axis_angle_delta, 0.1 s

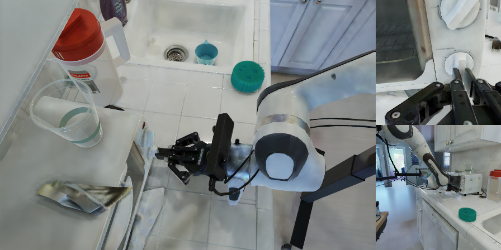R 738 409 268, 94 22 -27, 19 -98 -11, 11. Camera 589 570 824, 20 -42 -89, -90 -43 0

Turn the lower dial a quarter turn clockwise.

position: 0.4 0.0 0.4; rotation: 0.95 0.19 -0.27 25.6; gripper: 0.0
